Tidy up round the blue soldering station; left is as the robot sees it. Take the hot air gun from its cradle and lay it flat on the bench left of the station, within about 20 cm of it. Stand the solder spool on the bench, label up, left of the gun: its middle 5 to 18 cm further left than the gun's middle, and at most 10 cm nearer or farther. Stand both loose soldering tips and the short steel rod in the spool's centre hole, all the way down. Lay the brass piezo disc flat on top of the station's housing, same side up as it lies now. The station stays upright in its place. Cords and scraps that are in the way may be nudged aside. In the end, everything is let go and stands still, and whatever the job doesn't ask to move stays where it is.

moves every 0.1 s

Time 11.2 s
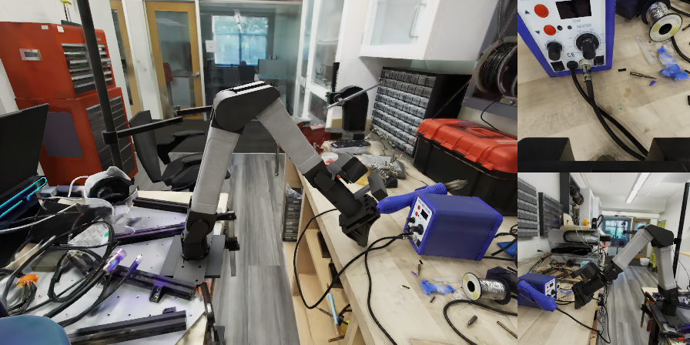C526 R575618384574564480473501404022

R509437500502498487490
R532421501502495486490
R553412502501492486490
R569411503500489488490
R571422503499486492490
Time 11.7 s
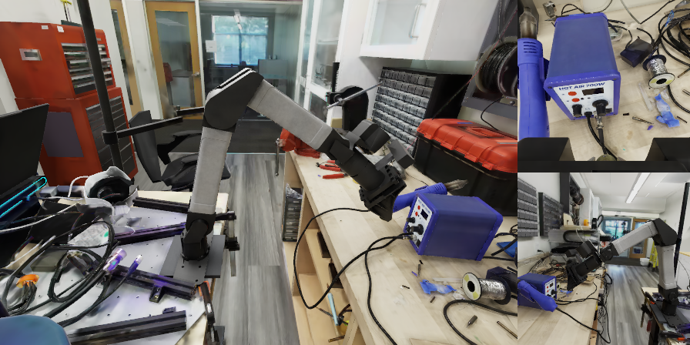C526 R586596383579559485478505403022

R562446504497484498490
R555463504496483503490
R548471505496484503490
R546471505497484501490
R539476505497486499490
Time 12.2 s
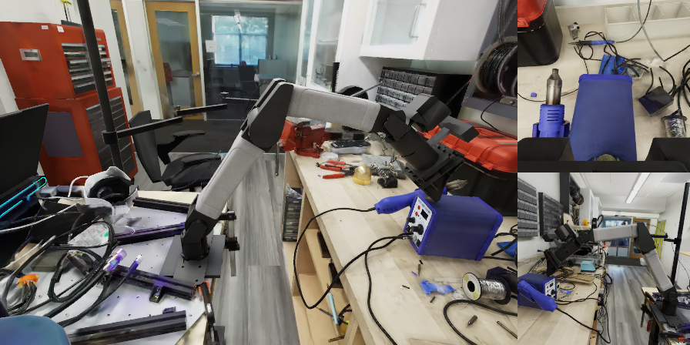C526 R611580383580560498496503400022

R535481504497487498490
R522496503498491499490
R514507504498493501490
R507510503498496501490
R509505503499497499490
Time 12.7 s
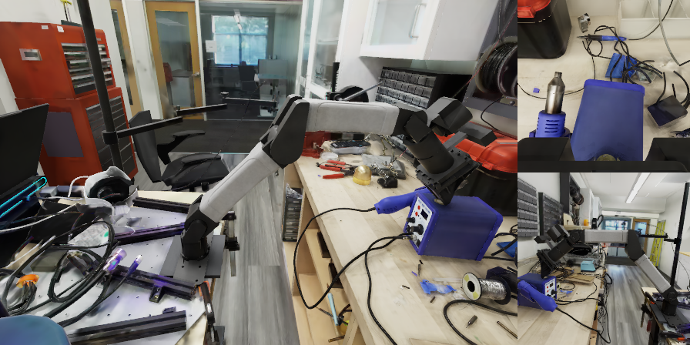C526 R616583383576565505504502400022

R500500500500500500490
hold
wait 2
R500500500500500500521
R500500500500500500521
R500500500500500500520
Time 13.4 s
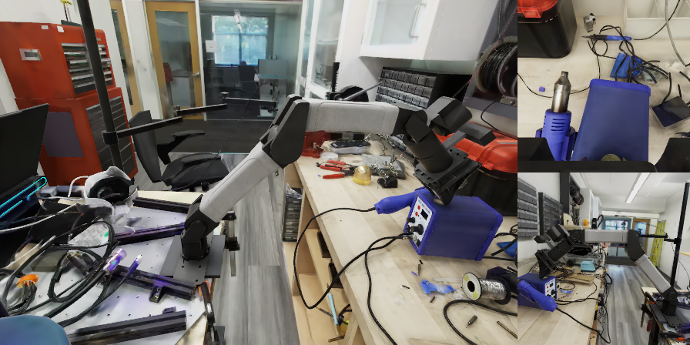C526 R616583385576565508507504400042

R501501496
R501501494
R501501494
R501501494
R501501494
R501501495
R501501495
R501501495
R501500496
R501500496
R501500496
R501500496
R499490496499502498500
R497480496499502496500
R490475501499503494500
